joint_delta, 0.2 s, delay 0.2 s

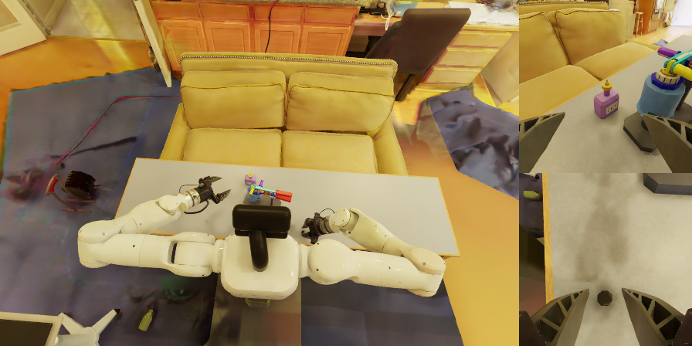R joints 0 4 -43 -123 25 14 35, 230 -206 227, 9 49 -87, 98 -18 0, 32. L joints 81 8 -34 -116 -65 -21 -13, 392 194 363, 61 -67 -42, -74 -67 0, 79. Camera -164 -8 1500, 49 3 -87, 6 -100 0

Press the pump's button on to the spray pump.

R499498498501500500497468 L500500500500500500500501
